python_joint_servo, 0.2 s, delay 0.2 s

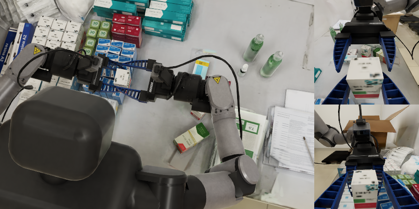R joints -27 -42 27 -82 47 -68 -8, 340 -14 244, -4 100 -5, 100 4 0, 72. L joints -19 32 -16 -99 -81 -66 -16, 339 -11 209, 4 -95 -30, -100 -4 -1, 50. Camera -39 -217 1338, 28 7 -96, 25 -97 0
right.servo_j([-0.477, -0.727, 0.474, -1.440, 0.813, -1.192, -0.138])
right.gripper.move(0.072)
left.servo_j([-0.331, 0.560, -0.274, -1.732, -1.417, -1.160, -0.285])
left.gripper.move(0.050)

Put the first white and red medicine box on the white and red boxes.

right.servo_j([-0.416, -0.844, 0.412, -1.459, 0.780, -1.235, -0.140])
right.gripper.move(0.074)
left.servo_j([-0.177, 0.623, -0.181, -1.852, -1.416, -1.089, -0.328])
left.gripper.move(0.008)
